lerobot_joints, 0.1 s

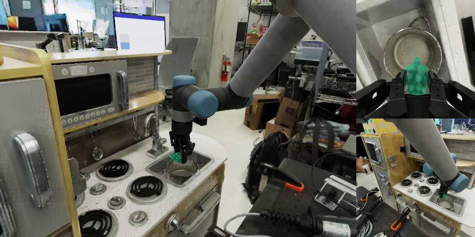R joints -205 -37 88 -142 -90 80, 675 -170 119, 0 0 -100, -96 26 0, 33. Camera 231 390 552, 59 -72 -36, -76 -65 4
{"j1.pos": -205.1, "j2.pos": -36.5, "j3.pos": 88.5, "j4.pos": -142.0, "j5.pos": -90.0, "j6.pos": 80.2, "grip.pos": 39}

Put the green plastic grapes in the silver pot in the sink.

{"j1.pos": -205.8, "j2.pos": -36.1, "j3.pos": 87.6, "j4.pos": -141.5, "j5.pos": -90.2, "j6.pos": 79.6, "grip.pos": 0}
